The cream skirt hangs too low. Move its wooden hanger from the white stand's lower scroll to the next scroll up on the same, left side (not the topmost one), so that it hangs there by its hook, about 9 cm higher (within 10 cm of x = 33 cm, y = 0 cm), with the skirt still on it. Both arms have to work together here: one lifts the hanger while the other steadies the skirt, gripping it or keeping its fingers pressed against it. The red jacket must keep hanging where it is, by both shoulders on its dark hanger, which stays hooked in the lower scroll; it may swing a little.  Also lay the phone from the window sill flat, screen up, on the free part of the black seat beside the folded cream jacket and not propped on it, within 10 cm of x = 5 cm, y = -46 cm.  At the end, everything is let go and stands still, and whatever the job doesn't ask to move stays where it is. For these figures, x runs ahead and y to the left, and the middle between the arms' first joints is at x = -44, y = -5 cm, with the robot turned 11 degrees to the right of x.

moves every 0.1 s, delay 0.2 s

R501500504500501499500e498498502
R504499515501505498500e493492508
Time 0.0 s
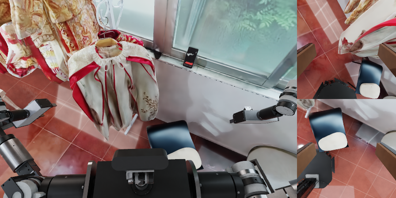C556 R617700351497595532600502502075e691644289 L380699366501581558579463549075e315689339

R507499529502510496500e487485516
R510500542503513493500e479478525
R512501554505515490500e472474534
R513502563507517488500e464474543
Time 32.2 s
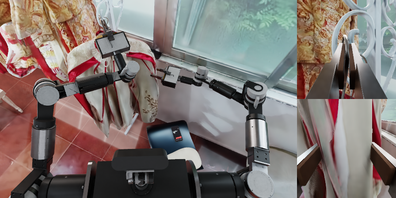C556 R512722454405500532532501595055e638691374 L450629450460460582590501544004e412636346

R501499500 L500498500
R501499500 L501497499
R501499501 L501498499
L500498500
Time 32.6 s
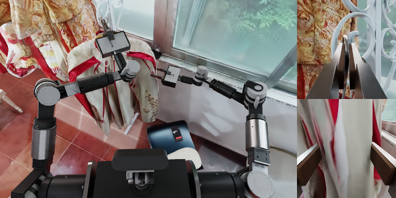C556 R512722454405500532532500595055e638690373 L450628450459460582589500545004e413636346

R500499500 L500498500
hold
R501500500 L501499499
R502500499 L501499498
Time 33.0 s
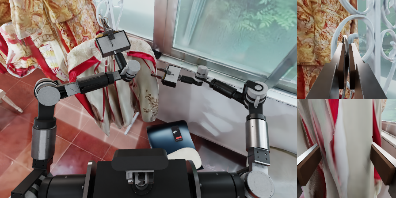C556 R512721454405500532532500595055e638690373 L450628450459459582589500545004e413636346

R501499499 L501499498
R501499499 L501499499
R502500498 L501499499
R502500498 L501499498
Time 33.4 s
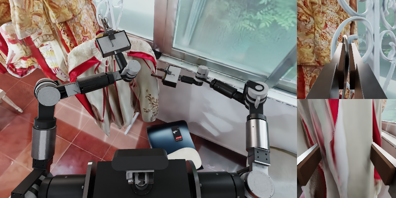C556 R512721454405500532532500595055e638690373 L451627450459459582589500545004e413636346

R502499499 L501499498
R502499499 L501499499
R501499498 L501499499
R501499498 L501499498
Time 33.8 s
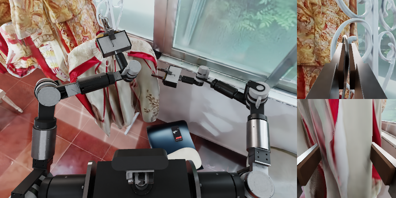C556 R513721453405500532532500595055e639690373 L452627449459459582590500545004e414635345

R502499499 L501499498
hold
R501500499 L501500499
R501500498 L501499499
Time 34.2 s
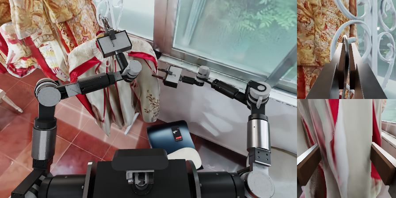C556 R514721452405500532532500595055e640689373 L452626449459459582590500545004e414635345

R501499498 L501499498
R502499499 L501499498
R502499499 L501499499
R501499498 L501499499
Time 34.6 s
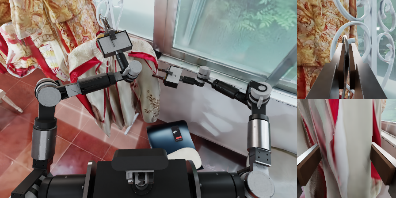C556 R514720452405500532532500595055e641689372 L453626448459459582589500545004e414635345

R501499498 L501499498
R502499498 L501499498
R502499498 L502499498
R501499499 L502499498
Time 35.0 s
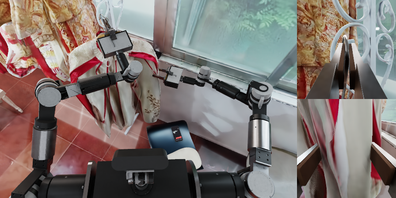C556 R515720451405500532532501595055e642689372 L453626447459459582589500545004e415635344

R501499499
R502499498 L501499499
R502499498 L501499498
hold
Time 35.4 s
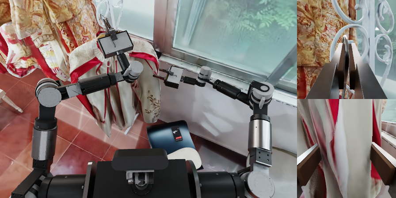C556 R516720450405500532532500595055e643688372 L454625447459459582589500545004e415635344

R501499499 L501499499
R501499499 L501499499
R501499499 L501499499
R501498498 L501498499
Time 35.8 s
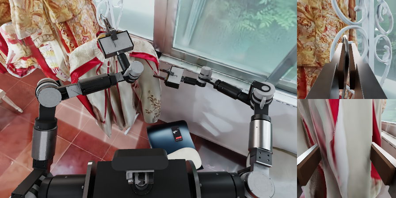C556 R516719450405500532532500595054e644688371 L454625446459459582589500545004e416634344

R501498498 L501498499
R502498499 L501499498
R502498499 L501499498
R501499499 L501498499
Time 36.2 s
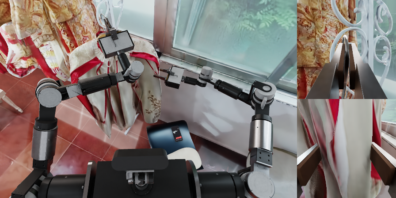C556 R517718449405500532532500595054e644687371 L455624445459459582589500545004e416634343

R501499499 L501498499
R501498499 L501498499
R501498499 L501499499
R501499498 L501499499
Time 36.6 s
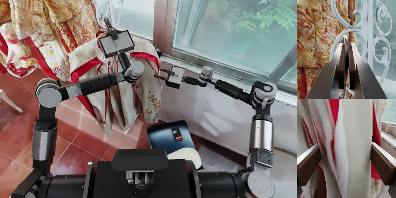C556 R517718449405500532532500595054e645687370 L455623445459459582589500545004e416634343

R501499498 L501498499
R502498499 L501498499
R502498499 L501499498
R501498499 L501499498e498502503
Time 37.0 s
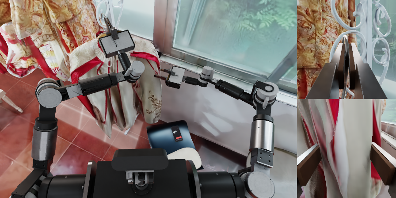C556 R518717448405500532532501595054e646686370 L456623444459459582589500545004e416634343

R501498499 L501498499e498502503
R501499499 L501499500
R501499499
hold
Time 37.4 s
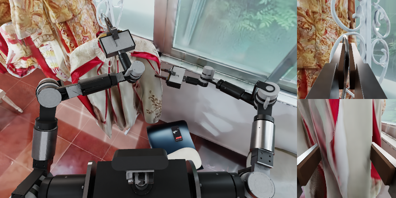C556 R518716448405500532532500595054e647686370 L457622444459459582589500545004e416634343

hold
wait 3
R502494502 L503493500
R505487504 L505486501500498500497
R506479510 L506479503500497500497
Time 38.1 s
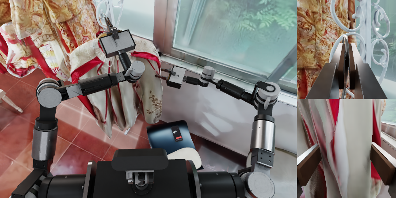C556 R519716448405500532532500595054e647685369 L457621444459459582589500545004e417634343

R506473515 L508474506500497500497
R505471517 L507472507500497500497
R505472517 L506473508500497500497
R504478514 L504479506
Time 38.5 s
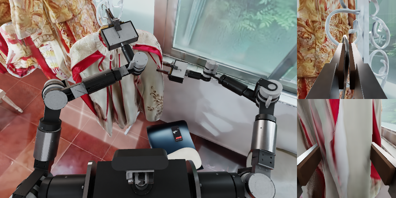C556 R521706453405500531531500595054e645678369 L460611446456459580587501549004e422635341

R502483511 L504485504500498500497
R501491505 L502492503e508508503
R500498501 Le500504504
hold
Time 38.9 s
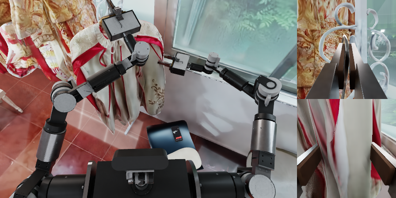C556 R522697458405500532532500595054e641673369 L461602448453459578586501551004e429638341

hold
hold
hold
hold
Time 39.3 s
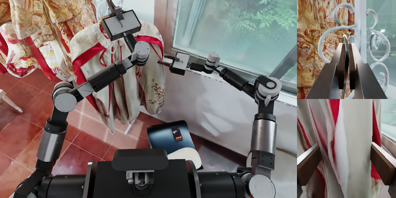C556 R522697458405500532532500595054e641673369 L462602448453459578586501552004e429639342

hold
hold
hold
hold
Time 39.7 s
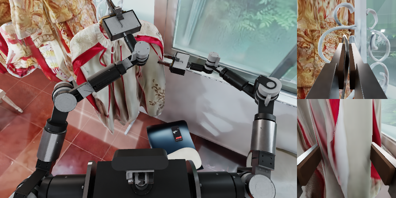C556 R522697458405500532532500595054e641673369 L461602449453460578586501552004e429639342

hold
hold
hold
hold
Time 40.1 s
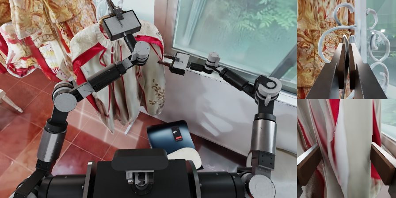C556 R522697458405500532532500595054e641673369 L461602449453460578586501552004e429639342

hold
hold
hold
hold
hold
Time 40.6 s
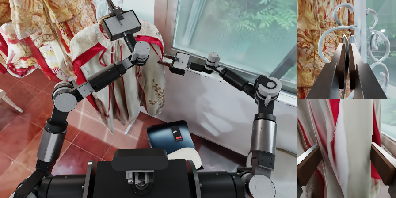C556 R522697458405500532532500595054e641673369 L461602449453460578586501552004e429639342

hold
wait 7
R496500504 L496500502
R492500509 L492501505500498500497
R490500510 L491501507
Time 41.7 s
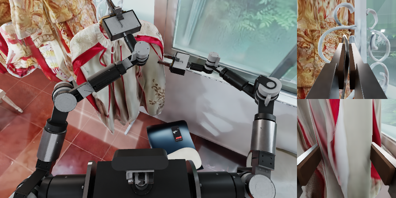C556 R522697459405500532532500595054e640673369 L461602449453460578586501552004e429639342

R492500507 L494501505
R493501507 L493501505500499500497
R491501509 L491501506500498500497
R490501509 L491501506
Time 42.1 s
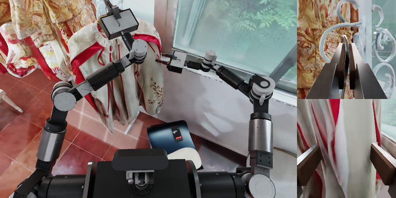C556 R518697462405500532532500595054e635674371 L458603451451460578585500553004e427640343

R493501506 L494501505
R495503505 L495503504500498500497
R495505506 L496505504
R495504505 L497504503
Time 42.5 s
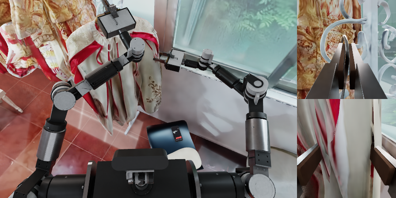C556 R515698466405500532532500595054e630675373 L454603453450460576584500555004e426640344

R497505503 L498505502
R499507502 L499507502
R500507502 L500507502
R500507502 L500506501
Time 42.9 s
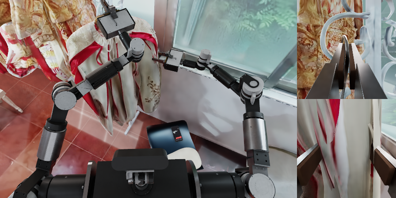C556 R513700467405500531531500595054e627677374 L453605454449460576583500556004e427642345

R500506502 L500506502
R500505501 L500505502
R500504501 L500505502
R500504502 L501505502
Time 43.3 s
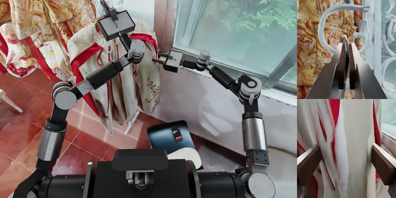C556 R513702468405500532532500595054e626679374 L453608455449460576583500556004e426642346

R500504502 L501504501
R500503501 L500503501
R500503501 L500503501
R500503501 L500503501
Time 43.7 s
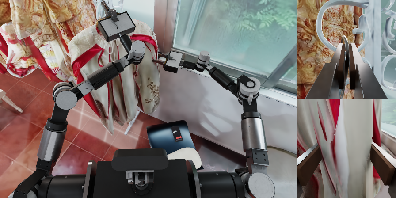C556 R513704469405500532532500595054e626681375 L453610456449460576583500556004e426643346

L500502501
R500501500 L500502501
R500502500 L500503501
R500503501 L500503501
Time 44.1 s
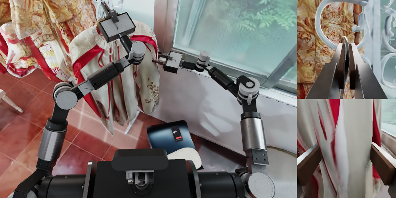C556 R513705469405500532532501595054e625681375 L453611456449460576583500556004e426644347

R500502501 L500502500
R500502500 L500502500
R500502501 L500503501
R500502501 L501503501
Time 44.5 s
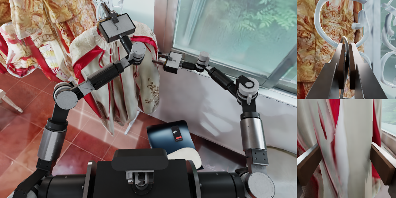C556 R513706469405500532532500595054e625682375 L453612456449460576583500556004e426644347

R500502500 L501502501
R500502500 L500503501
R500503501 L500503501
L500503501
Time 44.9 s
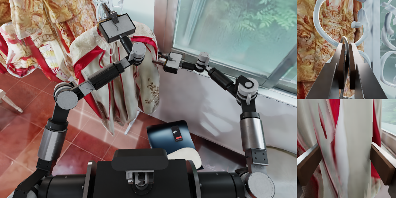C556 R514707470405500532532501595054e625683375 L453612457449459576583500556004e427644347

L500502500
L500502500
L500502501
L500502501
L500502500
L500502500
L500502501
R500499500500500500520 L500502501499500500540
R500499500500500500520 L500502500499500500540
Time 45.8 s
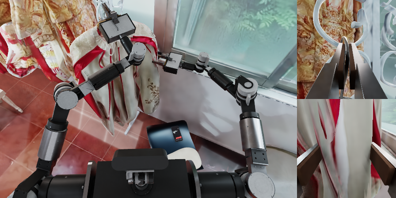C556 R514708470405500532532500595054e625683375 L453612457449459576583500556004e427644347

R500500500500500500507 L500501500500500500529
R500500500 L500500500500500500509
R505496498 L502497497
R510492496 L505494493
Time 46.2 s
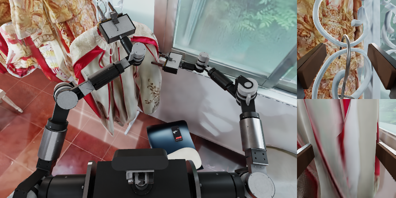C556 R514707470405500532532500595073e625683375 L453613457449459576583500556050e427644347

R511491497 L506493492
R509493497 L504494493
R521483492 L510486484500504500500
R535472488 L518477474500508500500
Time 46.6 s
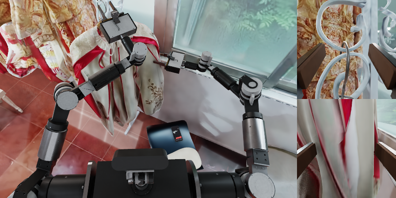C556 R517705469405500532532500595073e630680374 L455611454449460576583500556051e427642345

R537470488 L517474473501508500500
R533473489 L515476476501507500500
R518485495 L508487487500503500500
R504496499 L501497497
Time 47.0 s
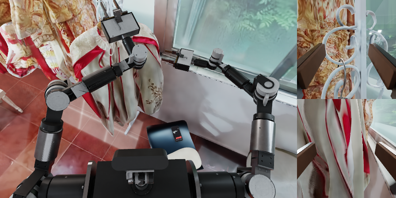C556 R531694464405500531531501595073e640673369 L462602444457459581588501547051e424635340

hold
hold
hold
hold
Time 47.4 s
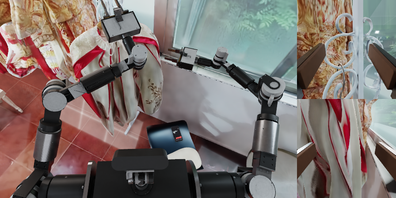C556 R533691463405500532532500595073e643670367 L463600443458459581589501546051e423633339

hold
hold
hold
hold
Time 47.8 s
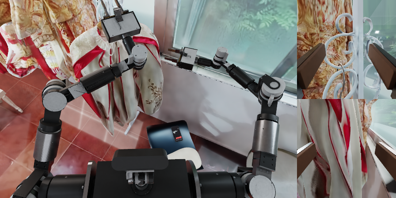C556 R533691463405500532532500595073e643670367 L463600443458459581589501546051e423633339

hold
hold
hold
hold
